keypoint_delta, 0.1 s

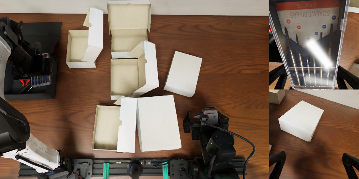R 275 654 134, 9 48 87, 96 -29 6, 90. L -339 641 274, 5 100 0, 99 -5 11, 73. Camera 790, 3 94 33, 100 -3 0

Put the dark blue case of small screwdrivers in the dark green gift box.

R500500500500500500500500500 L429504517487503489500497502
